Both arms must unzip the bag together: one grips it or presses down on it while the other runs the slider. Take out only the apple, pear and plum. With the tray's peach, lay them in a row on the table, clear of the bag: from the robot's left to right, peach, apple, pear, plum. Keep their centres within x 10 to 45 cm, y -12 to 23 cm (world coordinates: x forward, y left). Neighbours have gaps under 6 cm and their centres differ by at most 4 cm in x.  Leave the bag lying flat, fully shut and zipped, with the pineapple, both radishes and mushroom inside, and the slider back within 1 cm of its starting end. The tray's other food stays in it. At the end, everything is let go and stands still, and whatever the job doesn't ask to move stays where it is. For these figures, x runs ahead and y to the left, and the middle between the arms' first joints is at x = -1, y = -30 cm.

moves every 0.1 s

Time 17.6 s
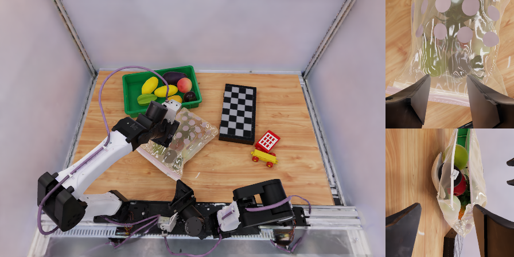C560 R484721318433519572496402522061 L473696360528579554587503450050

R521476504498507489493 L509489546505499496506
R518481504498506491500 L509491538504500496500
R516483507499507488488 L509492539505500496509
R517485510499508484488 L508493540505499496509
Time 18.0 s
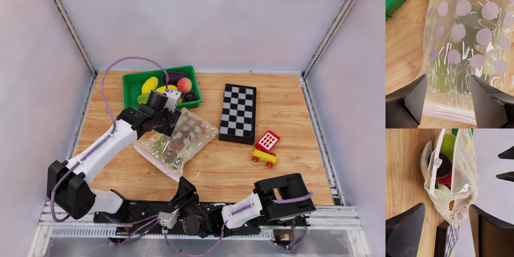C560 R487714319438525575491404525050 L474695371527577557589503454058

R518480513498509482491 L507493548506498495506
R516480511498507487500 L506494539505499496500
R517488510499506490500 L505496539505499496508
R516500506501503491500 L506495541506499495508
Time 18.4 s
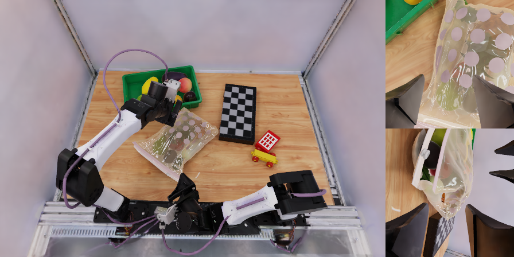C560 R489709320445532577484405528046 L474695383525575561591503459066

R512503504501502493500 L505495550507498495506
R509499503501502496500 L504497540505499496500
R507498503501502497500 L505497541506499496509
R506497503 L506497542506499496508
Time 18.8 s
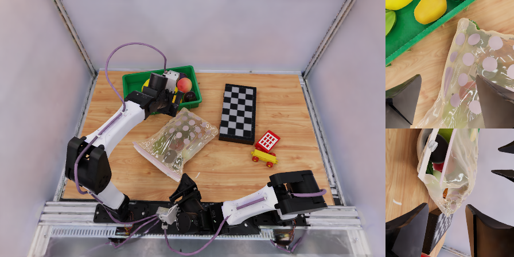C560 R491710321447534577479406527046 L474696394523573565593503463074

R504495503 L506497550507498495506
R502494502 L504499541506499496500
R500494501 L505502540505498496508
R499497500 L507502541506498496508
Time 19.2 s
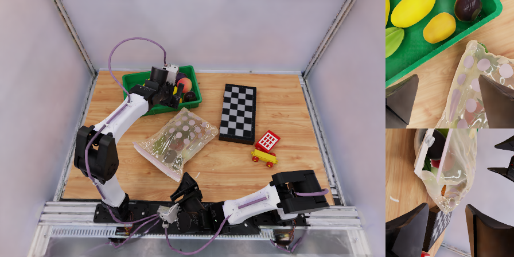C560 R492709321448534578479406527046 L474697405522570568594503467081

L509502550507497495506
L506503540506497495500
L506507539504498496500
L507507540503499497500
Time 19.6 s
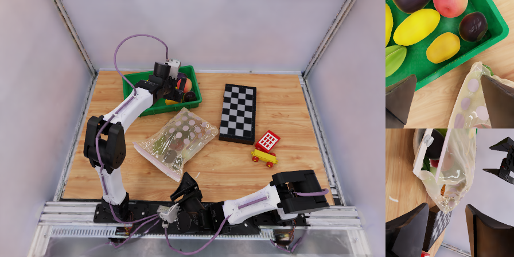C560 R491709321448534578480406527046 L476700416521568570595502469084

L511508549504499497500
L508509537503500497500
L508515533
L509516533
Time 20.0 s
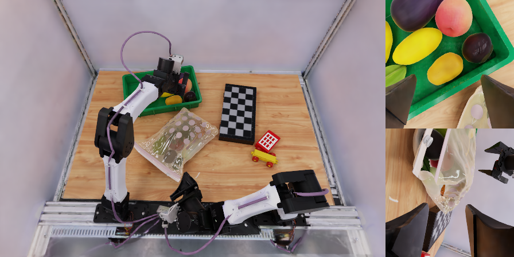C560 R491709321448534578480406527046 L478704427521567571595502470084

L513514540503501497500
L511514533502501497500
L509516526
L507511523
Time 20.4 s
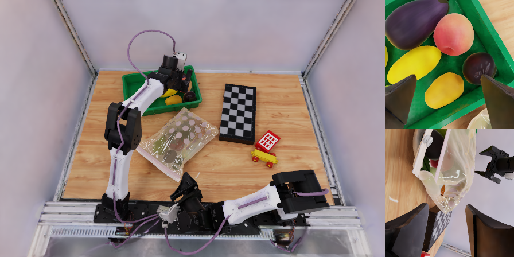C560 R491709321448534578480406527046 L481710436521566572595502470084

L507508523501501497500
L506508520
L505511515
L504512510
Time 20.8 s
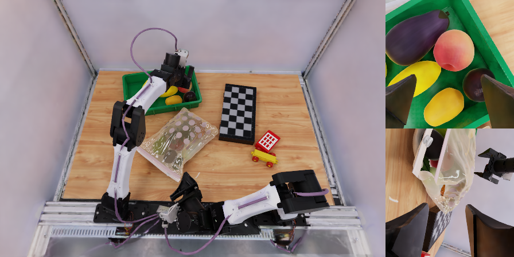C560 R491709321448534578480406527046 L483711442521564574596502471084

L503511509
L503510508
L503510508
L503511508
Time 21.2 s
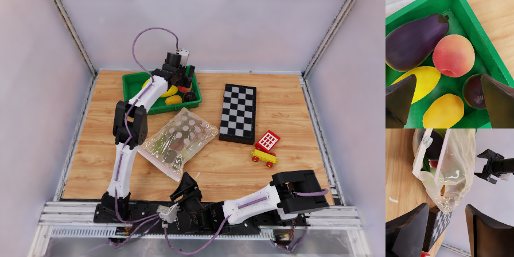C560 R491709321448533578480406527046 L484712445521564574596502471084

L502510506
L501509504
L500507501
L500505501
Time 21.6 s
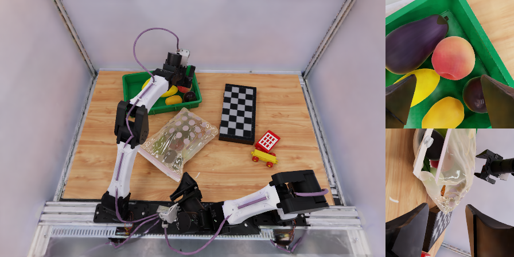C560 R491709321448534578480406527046 L485714446522565573595502470084

L500504501
L500504501
L501502500
hold
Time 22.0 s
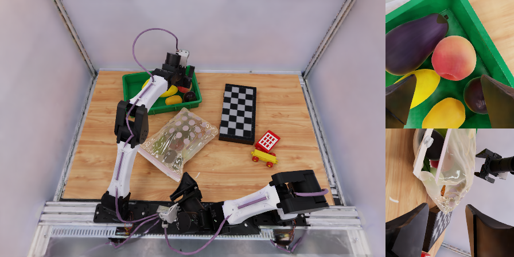C560 R491709321448534578480406527046 L484715446523566572595500469084

hold
hold
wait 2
R495502509 L504511503500499501500
R491505516500499501500 L507522505500498501500
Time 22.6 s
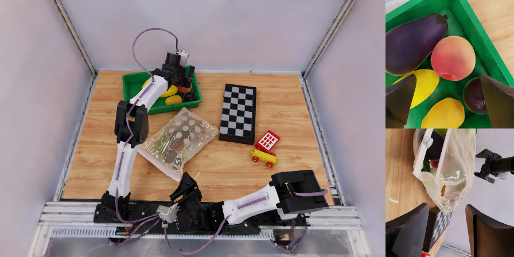C560 R491709322448533579481406527046 L485715446523566572595500470084

R491505516 L507523505
R490505515 L507525507500497501500
R490505510499497500500 L507520509501497501500
R491506507499497499500 L508512510503497501500
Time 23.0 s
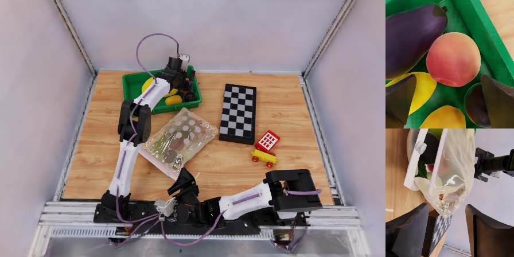C560 R489710327449532580483405527046 L485724447522568570596499471084

R492507509499497498500 L508508511504498501500
R491506508499497499500 L507506510504498501500
R490504509499497499500 L506505510503498501500
R491502506499497500500 L504504508503498501500
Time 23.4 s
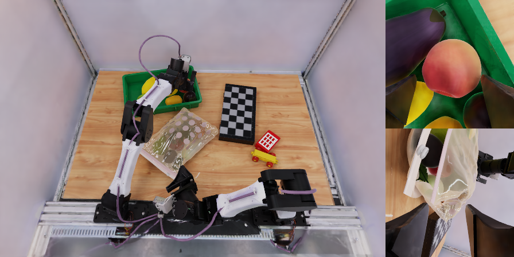C560 R488712330449533580482405527046 L487727450522567571596499472084

R491502505499497500500 L504504507
R492502505499497500500 L503505505
R492503506499497500500 L504505507
R492504507499497499500 L504507507
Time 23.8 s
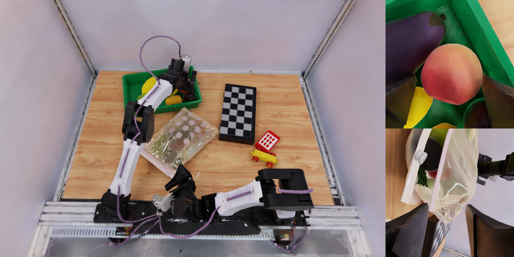C560 R486712331449533580482405527046 L487729451522567571596499472084

R493503505499497499500 L503505506
R493501503499497499500 L502503503
R495501501499497500500 L502502502
R496500501499497500500 L501501501
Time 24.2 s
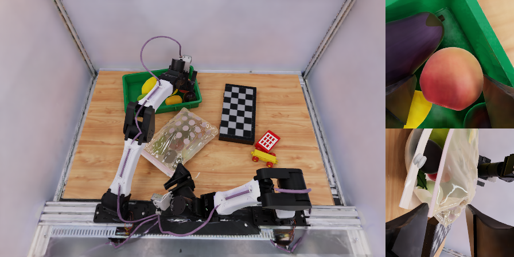C560 R485713332449533579482405527046 L488729452522567571596499472084

R497501501 L501501501
R497502501 L501501501501499501460
R498502501 L501501501501499501460
L502501501501500501472
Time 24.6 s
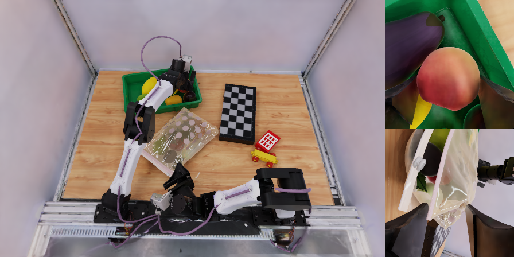C560 R485713332447533578481406527046 L488729452521567572596500473072

L501501501501500501473
L501501501501500500474
L501501501501500500474
R502501500
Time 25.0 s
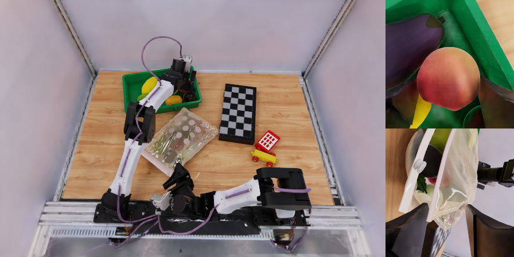C560 R484713332447533578481406528046 L488729453520566572596500473071

R502501500
R502501500
R502501500
R502501500 L500501498
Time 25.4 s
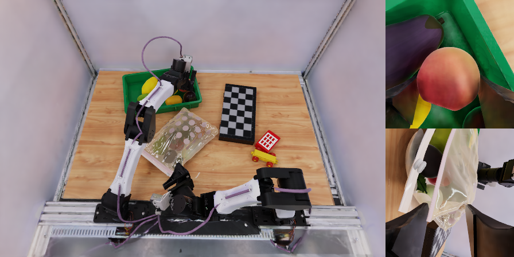C560 R484713332447533578481406528046 L488729453520565573596500473071

R502501500 L499502498
R502501500 L499502498
R502501500 L499501498
R502501500 L499500498
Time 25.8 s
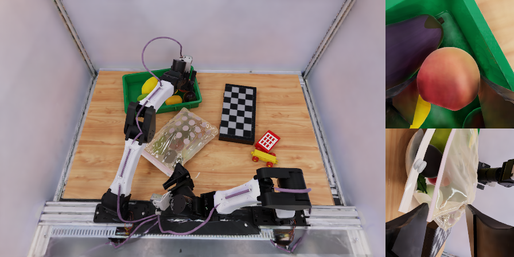C560 R484713332447534578481406528046 L488730453520565573596500473071

L499500498
L499500498
L499500498
L499500498
L498485497
L497470497
L492456493
L488444490
L487437491
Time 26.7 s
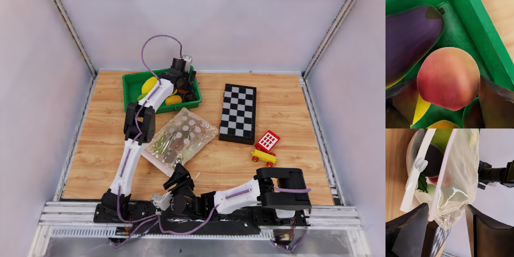C560 R484713332447534578481406528046 L487728450519570569596501473071

L482430487504500498490
L475429485506499498490
L467434481506498498490
L472448489506498498490
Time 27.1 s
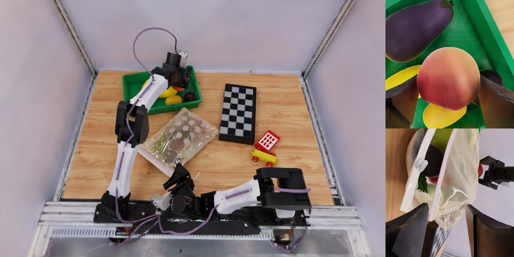C560 R484713332447534578481406528046 L481715443517571569597501475071

L470460489506497498490
L469471487506496498490
L464477479505495498490
L471470489507495498490
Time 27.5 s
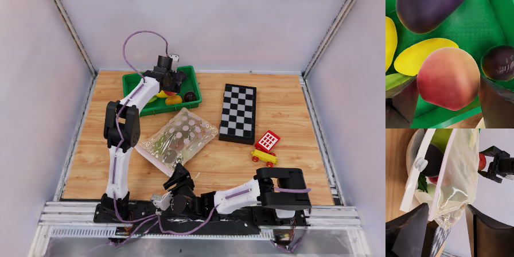C560 R484713332447534578481406527046 L471715434513574566598501479071

L471462494511494497490
L470460494512494497490
L464468485509493497490
L468469491509494497490
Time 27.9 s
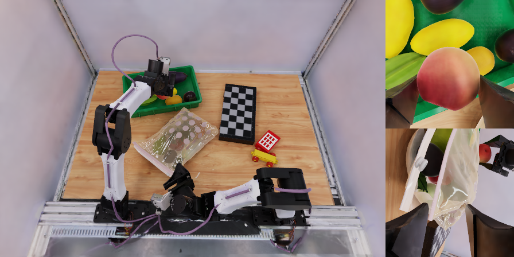C560 R485713332447534578480406527046 L463712427511573568599501483071

R501493501498500502500 L467469493510493497490
R501487503497500503500 L467471491509493498490
R502481504495500505500 L464475484508492498490
R500480504495500507500 L470474490508493498490
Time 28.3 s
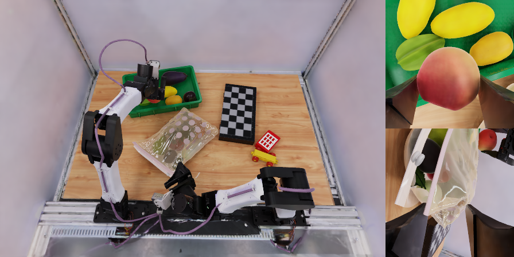C560 R486711333448534578481406528046 L453710420507572569599501489071

R499478505493499508500 L468473491509493498490
R498477505492498509500 L466474491509492498490
R498475505491498509500 L461478485507491499490
R496476504492498509500 L467478489507493499490
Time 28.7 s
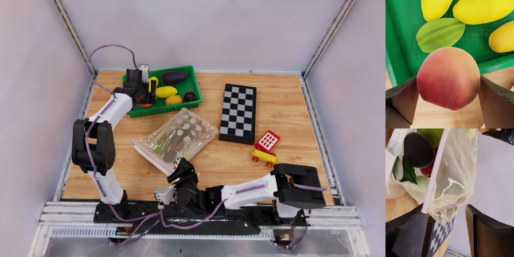C560 R488706335447535577486407533046 L443709413502571570600501496071

R495474504491497510500 L467478491508493499490
R495472505490497510500 L465481489507493499490
R496468507489497512500 L460484485506492499490
R494469506491497511500 L467483490506494499490
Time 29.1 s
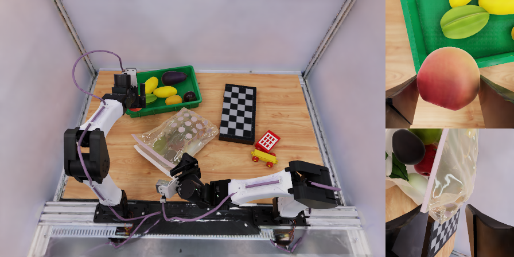C560 R490700338446537575491408539046 L433708407496571570600501505071

R495469506490497512500 L467482491507495500490
R497471506490496511500 L467485490507496500490
R499468508489497512500 L462488486506495500490
R498469506490497512500 L468487490506497500490
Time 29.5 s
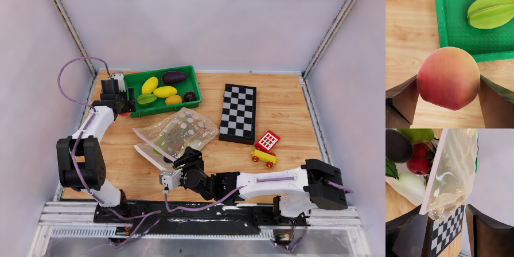C560 R493694341444539573498411546046 L422708401490571570599501513071

R498467507490496513500 L469486493507497500490
R500468507489496512500 L468487493507498500490
R503466510488496513500 L462490490506497500490
R500468507490496512500 L468489493506498501490
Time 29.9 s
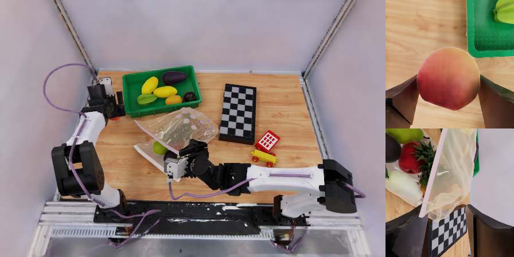C560 R496687345441540570505415553046 L411709395485571569598501520071

R501469507490495513500 L468489495506498501490
R502471507490495512500 L468491495506499501490
R505469510489495513500 L460493493506497501490
R502469508491495512500 L466492495506498501490
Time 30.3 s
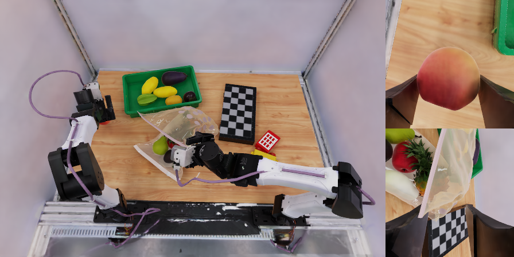C560 R500682349439541568512420559046 L400711391481571568596501526071

R502468507491494513500 L468491496506498502490
R503470508490494513500 L467491497507499502490
R506469511489494514500 L460493494506498502490
R503471508492495513500 L466493496506498502490
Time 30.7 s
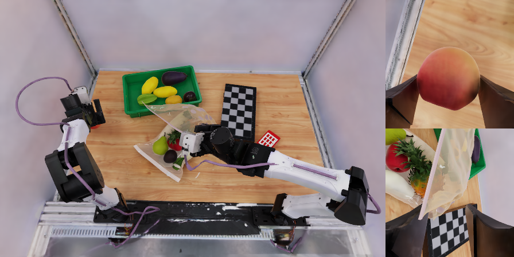C560 R505677355437542565519427565046 L389712386476570567595501533071

R503470507492494514500 L470501498506498502490
R504470508491493514500 L474512499505498502490
R507469512490493514500 L472520498504497501490
R510467515490494515500 L476529502504496501490
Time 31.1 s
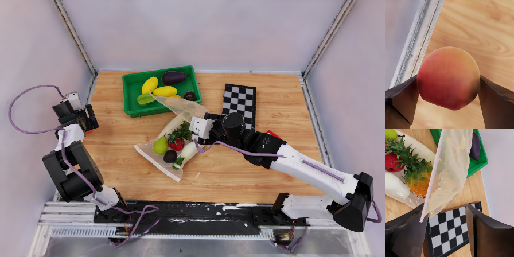C560 R511673361435542563526434571046 L381718382472570566592501538071

R507468511491492516500 L484533507504497502490
R505471508491491515500 L492532510505498502490
R505473508492491515500 L492522512506498503490
R503473506493491514500 L491510513507498503490
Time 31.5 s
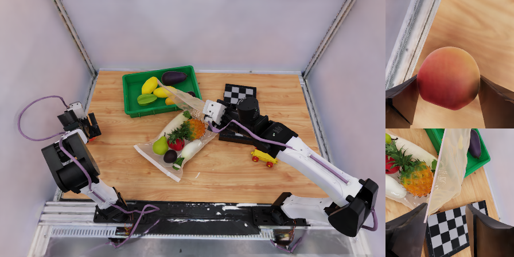C560 R517669367431541559532444576046 L380730381472571564592501540071

R501475505494491513500 L490501514508498503490
R497478502495492511500 L491503511505498502490
R495481502496492510500 L494502508504499501490
R494484502496492508500 L495503506
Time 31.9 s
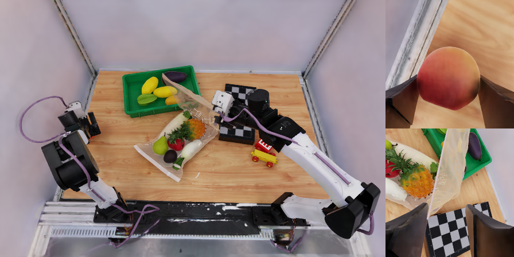C560 R520666370427539556535450579046 L379730383469567567592501540071

R495485503497493508500 L496503504
R496485504497493507500 L497502504
R496484503498494508500 L498502504
R496484504498494507500 L498502503
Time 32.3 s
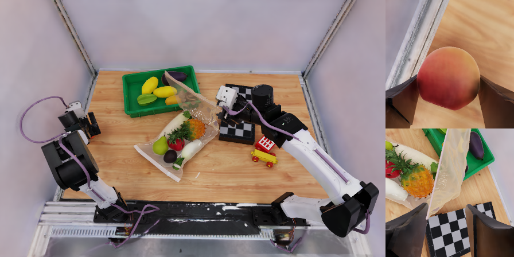C560 R522666372426539555536455581046 L379731384469567568591501540071

R495484502499494507500 L498502503
R493484501500494506500 L499502502
R491485499500494506500
R491486498501494505500 L500501500499500499516
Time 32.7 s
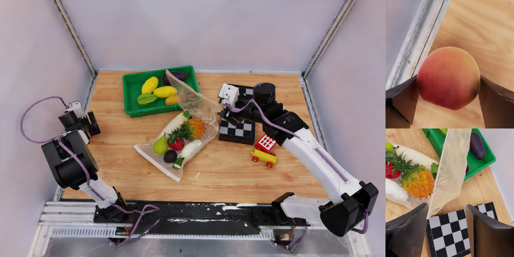C560 R523666372425539553536457582046 L378731385469566568591501541071

R491486499501495505500 L500501500499500499516
R492485499501495504500 L500500500499500499515
R493487500501496504500 L500497500
R495491500501497503500 L499494502
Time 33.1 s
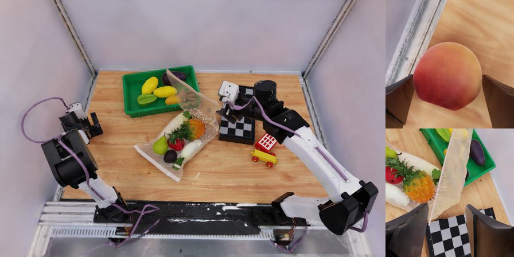C560 R521663372422536551535457583046 L379733384470568567591500541086

R497497499 L498493503
L498492503
L498492503
L498492503
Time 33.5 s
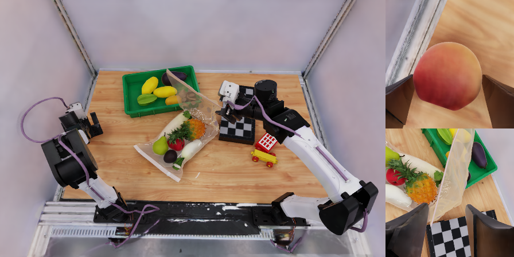C560 R521662372421535550534458584046 L379733384470568567591500541086

L498493503
L499494502
L499495502
L500496501
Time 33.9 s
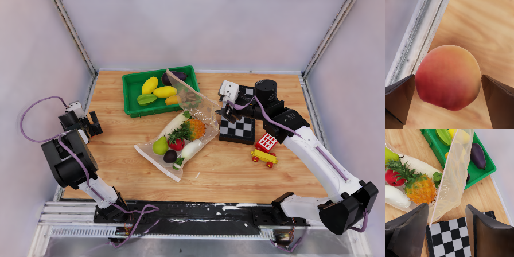C560 R521662372421535550534458584046 L378732384469567567591500541086

hold
hold
hold
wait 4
L502484496
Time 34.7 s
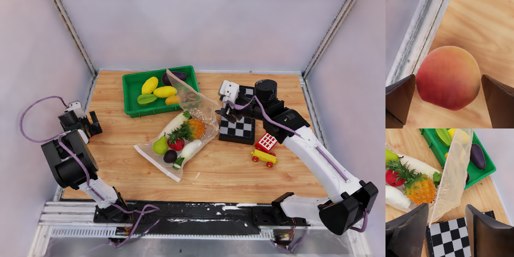C560 R521662372421535550535457584046 L378731384469567568591500541086

R501501501 L503468492
L507458490500503501500
L510457490499506501500
L516476489493513501500
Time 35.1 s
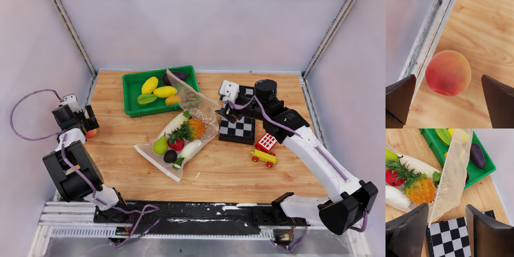C560 R521662372421535551535457584046 L380716384469563571592501539086

L521495488488520501500
L525506488485525502500
L528508489485528503500
L529504491486529504500
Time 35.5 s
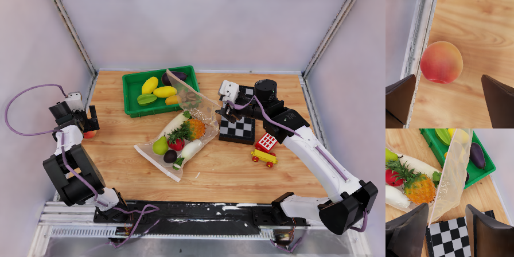C560 R521662372421535551535457584046 L384714382481569569598506521086

L530501492487530504500
L533501492488531504500
L534502490488532504500
L537505487487532504500
